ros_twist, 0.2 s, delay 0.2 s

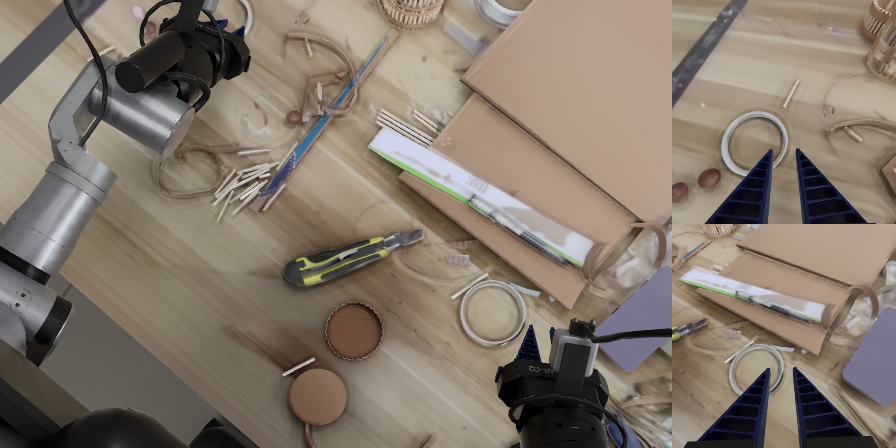R 396 -116 97, 67 41 -61, 52 -86 -1, 25. L 495 467 64, 76 20 -62, 25 -97 0, 25. Camera 171 32 1023, 19 14 -97, 61 -79 0

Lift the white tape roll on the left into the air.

right_twist: {linear: {x: 0.000, y: 0.000, z: 0.000}, angular: {x: 0.00, y: 0.00, z: 0.00}}
right_gripper: {position: 0.024}
left_twist: {linear: {x: 0.031, y: 0.008, z: -0.031}, angular: {x: 0.00, y: 0.00, z: 0.00}}
left_gripper: {position: 0.024}
